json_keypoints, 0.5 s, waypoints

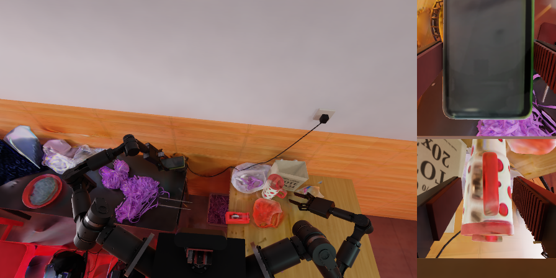R 346 -532 179, 49 59 -63, -77 63 -1, 50. L 499 261 207, 11 -41 -90, -97 -24 -1, 78. Camera -146 -12 1464, 57 1 -82, 6 -100 3
{"right": {"points": [287.1, -603.2, 254.8, 373.3, -553.9, 178.9, 319.2, -509.7, 178.3]}, "left": {"points": [485.4, 310.2, 315.9, 451.5, 248.9, 206.8, 546.9, 272.4, 208.2]}}

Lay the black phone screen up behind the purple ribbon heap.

{"right": {"points": [281.0, -595.4, 233.4, 368.2, -550.0, 155.6, 313.1, -502.5, 155.5]}, "left": {"points": [508.4, 460.6, 286.2, 478.3, 401.9, 177.5, 560.4, 419.6, 177.6]}}
